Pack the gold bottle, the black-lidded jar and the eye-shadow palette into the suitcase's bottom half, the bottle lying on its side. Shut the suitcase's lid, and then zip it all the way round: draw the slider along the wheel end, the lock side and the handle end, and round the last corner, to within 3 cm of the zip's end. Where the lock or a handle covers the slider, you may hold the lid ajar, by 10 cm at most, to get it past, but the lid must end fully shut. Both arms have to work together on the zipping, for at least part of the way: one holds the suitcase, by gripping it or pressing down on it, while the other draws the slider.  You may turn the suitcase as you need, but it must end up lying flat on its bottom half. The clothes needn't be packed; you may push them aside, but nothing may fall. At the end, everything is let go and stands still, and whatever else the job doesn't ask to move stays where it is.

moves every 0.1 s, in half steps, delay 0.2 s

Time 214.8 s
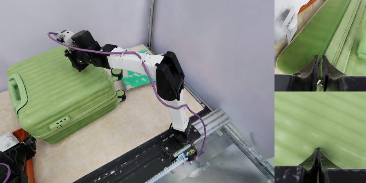C553 R424621383419541542546500589000 L381662311454544577476410537006

R506532497494500490500 L486462520510506510500
R506532497496500491500 L488464516510506510500
R506532497496500491500 L491468516508506509500
R506532497494500490500 L492468514508504509500
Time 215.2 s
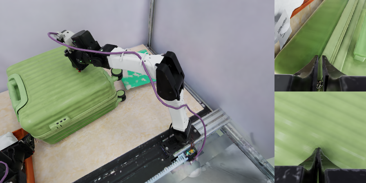C553 R424621383419541542546500589000 L380661312454543578477410536006

R506532497494500490500 L491468516508504509500
R506532497494500490500 L491468516508504509500
R506532497494500490500 L494470515508504509500
R506532497496500491500 L497480510506504506500
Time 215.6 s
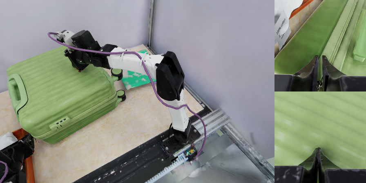C553 R424621383419541542546500589000 L379660312454542578478409536006

R506532497496500491500 L498492503
R506532497494500490500
R506532497494500490500
R506532497494500490500
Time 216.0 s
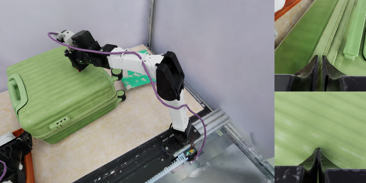C553 R424621383419541542546500589000 L379657314454538580482407533006

R506532497494500490500
R506532497494500490500 L503500486500496500500
R506532497496500491500 L504498472500492500500
R506532497496500491500 L514500455500486500500
R506532497494500490500 L524512442498482496500
R506532497494500490500 L536534437492478491500
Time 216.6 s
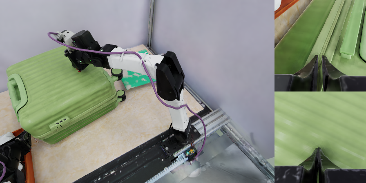C553 R424621383419541542546500589000 L378654313453535581484406531006

R506532497494500490500 L538550441487476486500
R506532497494500490500 L543556449487478483500
R506532497496500491500 L543564449485476482500
R506532497494500490500 L541568452483476481500
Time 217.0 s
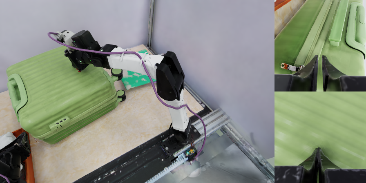C553 R424621383419541542546500589000 L383649307446528580486404525006

R506532497494500490500 L539570455482474483500
R506532497494500490500 L532572468479474484500
R506532497494500490500 L523576476478474485500
R506532497496500491500 L504574484477476487500
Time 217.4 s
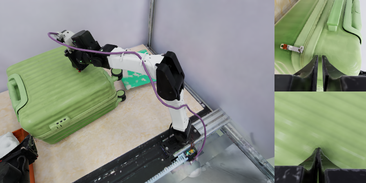C553 R424621383419541542546500589000 L391647304444526578484403521006

R506532497496500491500 L490560490483478490500
R506532497494500490500 L482550495485480494500
R506532497494500490500 L486536501491486495500
R506532497494500490500 L491518504498490499500
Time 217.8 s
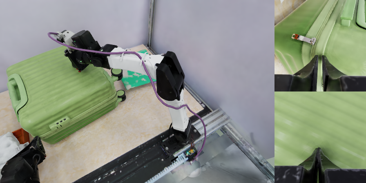C553 R424621383419541542546500589000 L395653304441534573479406527006

R506532497496500491500 L494508506501492498500
R506532497494500490500 L496506502503492499500
R506532497494500490500 L498508499501494498500
R506532497496500491500 L498506496
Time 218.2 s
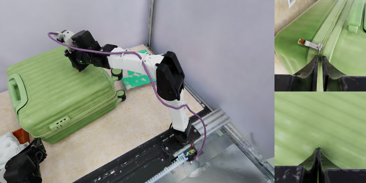C553 R424621383419541542546500589000 L393655305439537570477407529006

R506532497494500490500 L499506497
R506532497494500490500 L499506497
R506532497494500490500 L499506497
R506532497496500491500 L499506497
R506532497494500490500 L501508498
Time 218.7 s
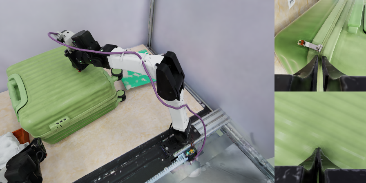C553 R424621383419541542546500589000 L393655305438537570477407528006

R506532497494500490500 L502510497
R506532497494500490500 L502510497
R506532497494500490500 L502510497
R506532497494500490500 L502510497
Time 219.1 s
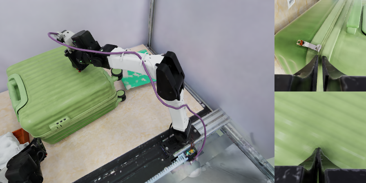C553 R424621383419541542546500589000 L393655305437536569476407527006

R506532497496500491500 L502508497
R506532497494500490500 L501508498
R506532497494500490500 L501504498
R506532497494500490500 L501504498
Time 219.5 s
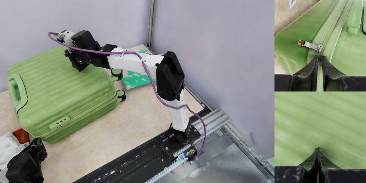C553 R424621383419541542546500589000 L393656305437536569476407527006

R506532497496500491500
R506532497494500490500
R506532497494500490500 L501506489
R506532497494500490500 L504508481
R506532497496500491500 L504510481
R506532497496500491500 L502508488
R506532497494500490500 L503512499494504499500
R506532497494500490500 L502516504491508500500
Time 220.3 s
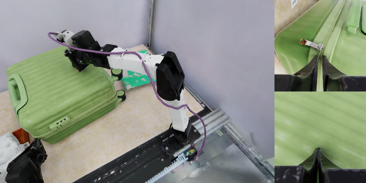C553 R424621383419541542546500589000 L393655303437534570476406525006

R506532497494500490500 L500512504493508501500
R506532497494500490500 L495506504497506501500
R506532497494500490500 L491500504
R506532497494500490500 L488498505
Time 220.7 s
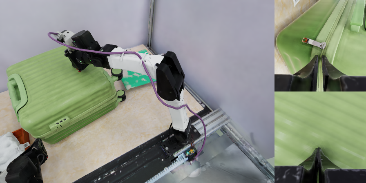C553 R424621383419541542546500589000 L394657303440537571476407528006

R506532497496500491500 L488496505
R506532497496500491500 L488494505
R506532497494500490500 L490494506
R506532497494500490500 L489492507
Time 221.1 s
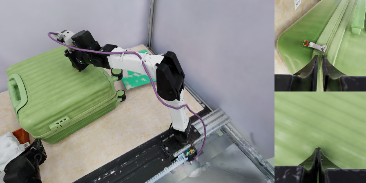C553 R424621383419541542546500589000 L393657304440537571476407528006

R506532497494500490500 L487494506
R506532497494500490500 L487492506
R506532497496500491500 L486490508
R506532497496500491500 L488488509
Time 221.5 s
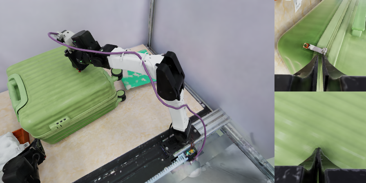C553 R424621383419541542546500589000 L391658304440538571475407529006

R506532497494500490500 L488488509
R506532497494500490500 L488488509
R506532497494500490500 L486486508
R506532497494500490500 L483486509502500505500
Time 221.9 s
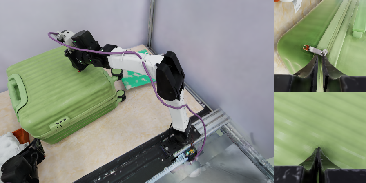C553 R424621383419541542546500589000 L391658305441538571475408529006

R506532497496500491500 L482486508
R506532497496500491500 L478486506
R506532497496500491500 L478484506
R505532498494500490500 L478484506
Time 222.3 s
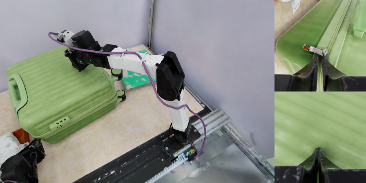C553 R424621383419541542546500589000 L391658306443538572476408530006

R505532496496500491500 L477484508502498504500
R504532498496500491500 L476480509504498505500
R505532498496500491500 L476474509506498506500
R505532496496500491500 L482468515508502507500
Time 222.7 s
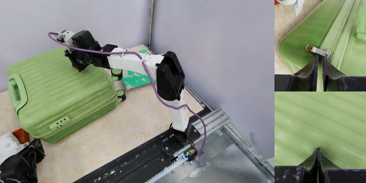C553 R424621383419541542546500589000 L390660306443540572475408532006

R505532496496500491500 L484466516509504508500
R504532498494500490500 L483466518508504507500
R505532498496500491500 L485464519509502508500
R505532498496500491500 L485462519509502508500
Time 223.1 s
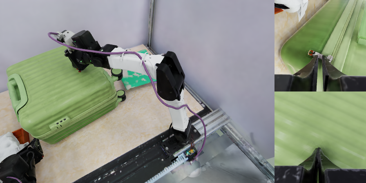C553 R424621383419541542546500589000 L388661305442541571475409532006

R504532498496500491500 L485458522509504508500
R505532496496500491500 L484460521509504508500
R505532496496500491500 L483460522509504508500
R505532498496500491500 L483460522509504508500
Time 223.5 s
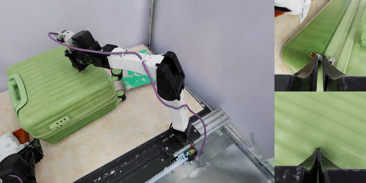C553 R424621383419541542546500589000 L387662306443542571475409534006

R504532498496500491500 L484458523509504508500
R505532496494500490500 L483456522512504507500
R505532498496500491500 L481456521512504507500
R505532498496500491500 L481458521509504508500
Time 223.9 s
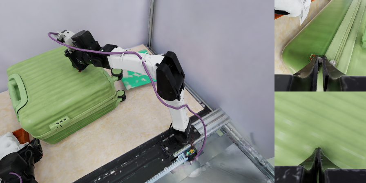C553 R424621383419541542546500589000 L387663307444543571475410535006

R504532498494500490500 L481458521509504508500
R505532498496500491500 L483456522511506509500
R505530498496500491500 L480456523511506509500
R504532498494500490500 L480454523511504509500
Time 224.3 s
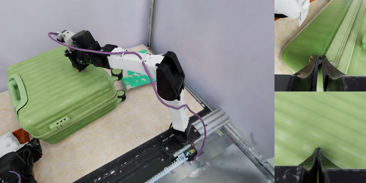C553 R424621383419541542546500589000 L386663308446544572474410535006

R504532498494500490500 L481454526513504510500
R504532498496500491500 L481452526513504510500
R505532498496500491500 L479450525513504510500
R504532498496500491500 L479448525513504510500
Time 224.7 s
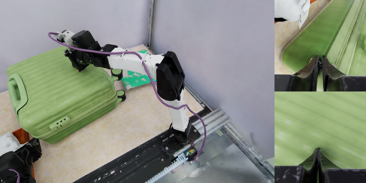C553 R424621383419541542546500589000 L385664308447544572474410536006

R505532498494500490500 L478448527515504511500
R505532496494500490500 L476448526515504511500
R504530498496500491500 L474446526515502511500
R505532498496500491500 L471442523515502511500
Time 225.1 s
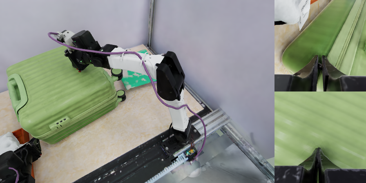C553 R424621383419541542546500589000 L385664309448545573474411537006

R505532498496500491500 L473442524516500512500
R505532496496500491500 L474440522516500512500
R505532496494500490500 L475440523516498512500
R505532498494500490500 L474440522516498512500
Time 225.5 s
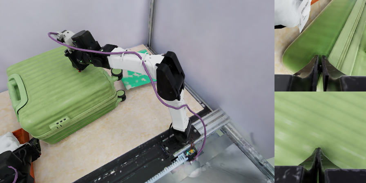C553 R424621383419541542546500589000 L385665309450546573474411538006

R504532498496500491500 L474440522516498512500
R505532496496500491500 L474440522516498512500
R505532496496500491500 L476442521516498512500
R504532498495500488500 L477442519516498512500
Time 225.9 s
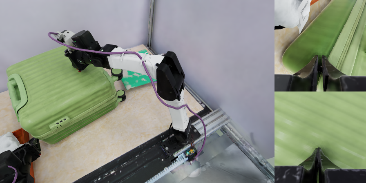C553 R424621383419541542546500589000 L384665309450546573475411539006

R504532498494500490500 L480444519519498511500
R505532496494500490500 L482444520519498511500
R505532496496500491500 L487448518517498510500
R505532496496500491500 L490452517517500510500
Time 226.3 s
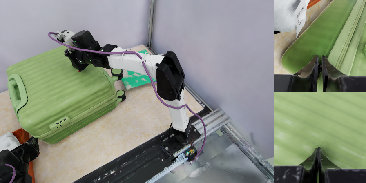C553 R424621383419541542546500589000 L383664309450546573475411539006

R504532498496500491500 L494460515516500509500
R504532498494500490500 L497464514514500508500
R505532496495500488500 L498466512514502508500
R505532496496500491500 L498466512513500505500
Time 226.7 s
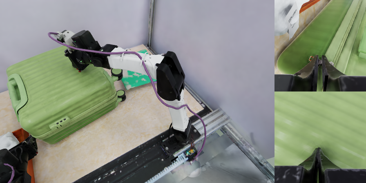C553 R424621383419541542546500589000 L382662310448545573476411538006

R505532496496500491500 L496466511513500505500
R504532498496500491500 L496468511512500507500
R504532498494500490500 L494468510512500507500
R504532498494500490500 L494468510512500507500
R505532496497500489500 L496468511512500507500
R504532498496500491500 L494468510512500507500
R504532498496500491500 L494468510512500507500
R505532496494500490500 L496472511512500507500
R505532496494500490500 L497476510510502506500
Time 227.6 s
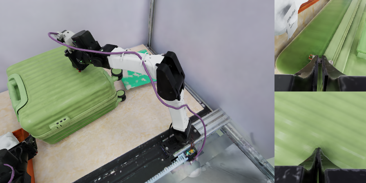C553 R424621383419541542546500589000 L382661310448544573476410537005

R504532498496500491500 L497478510510502506500
R504532498497500489500 L497478510509502508500
R504532498497500489500 L498478508508502507500
R504532498496500491500 L498480508508502507500
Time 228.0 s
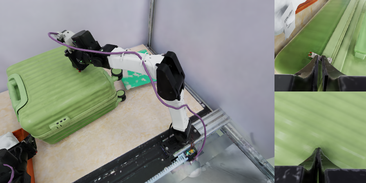C553 R424621383419541542546500589000 L381661310447543573475410535005

R505532496496500491500 L498480508508502507500
R505532496494500490500 L498482508508502507500
R505532496496500491500 L502508497
R505532496496500491500 L516588477473500487500
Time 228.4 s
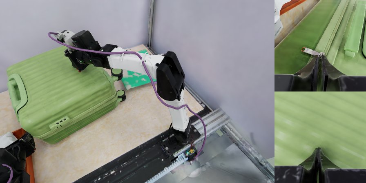C553 R424621383419541542546500589000 L380651313445532577481405526006

R504532498496500491500 L521632468457500478500
R504532498496500491500 L520630470457500478500
R505532496496500491500 L517612470462500481500
R504532498496500491500 L511584476469500485500
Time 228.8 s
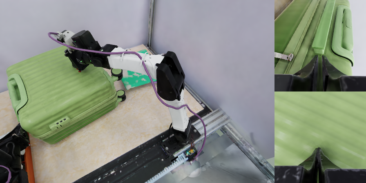C553 R424621383419541542546500589000 L379645315444522580486402517006

R504532498496500491500 L507558483477500487500
R504532498496500491500 L504540489484500491500
R505532496496500491500 L503530490488498493500
R504532498496500491500 L501520494491498495500
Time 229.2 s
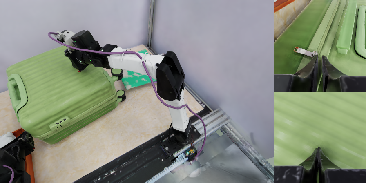C553 R424621383419541542546500589000 L381654313446533577482406527006

R504532498496500491500 L500512496495498497500
R504532498496500491500 L499504497
R504532498497500489500
R504532498497500489500 L497494501
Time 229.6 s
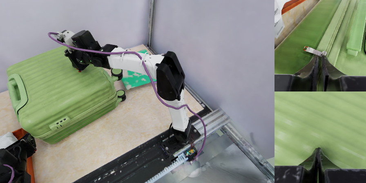C553 R424621383419541542546500589000 L381658312447538576479408532006

R504532498496500491500 L497492501
R504532498496500491500 L497492501
R505532496496500491500 L499490506502504501500
R504532498496500491500 L500488512502510501500
R504532498496500491500 L499488513502510501500
R504532498496500491500 L497488517503512499500
R505532496496500491500 L493484517504510500500
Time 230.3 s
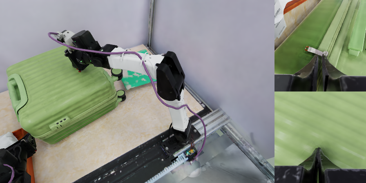C553 R424621383419541542546500589000 L382658312448539576479408533006

R504532498496500491500 L492478518506510501500
R504532498496500491500 L492474518507510504500
R504532498496500491500 L491470520509508505500
R504532498496500491500 L488470521509508505500
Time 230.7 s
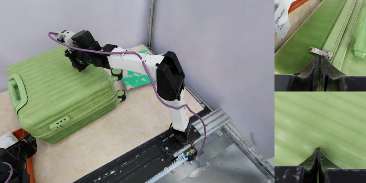C553 R424621383419541542546500589000 L382660312451542576478409536006

R504532498496500491500 L486470520509508505500
R504532498497500489500 L486470520509508505500
R504532498497500489500 L486468520510510506500
R504530498496500491500 L488468521510510506500
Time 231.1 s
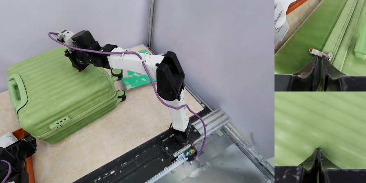C553 R424621383419541542546500589000 L381661313453543577478410537006

R505532496496500491500 L488468521510510506500
R505532496496500491500 L487468523510510506500
R504532498496500491500 L487466523510510506500
R504532498496500491500 L484466523510510506500
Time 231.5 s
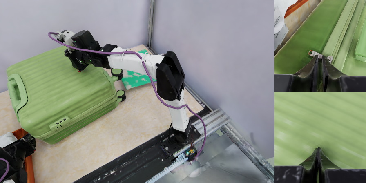C553 R424621383419541542546500589000 L381661314455543578479410538006

R505532496496500491500 L484464523512510507500
R504532498496500491500 L483464525512510507500
R504532498496500491500 L485462526512512507500
R504532498496500491500 L484462528512512507500
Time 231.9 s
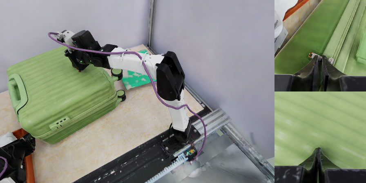C553 R424621383419541542546500589000 L380662315458544579479410539006

R504530498496500491500 L481460529512512507500
R504532498496500491500 L479460529514512508500
R504532498496500491500 L478460531514512508500
R504532498496500491500 L477458533514512508500
